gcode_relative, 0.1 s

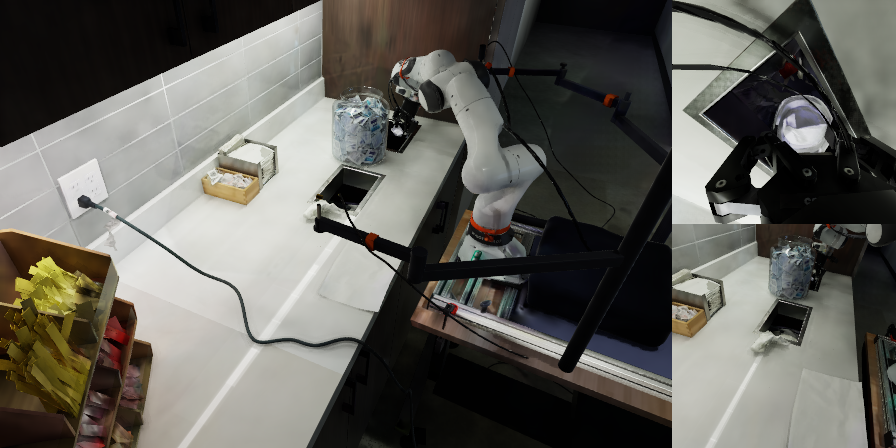R 516 -562 -5, 25 16 -95, -83 54 -13, 66. Camera -102 1189 928, 37 -70 -62, -88 -48 2

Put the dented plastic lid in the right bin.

G91 G1 X-0.5 Y0.2 Z0.1 A0.0 B0.0 C0.0 S25.5
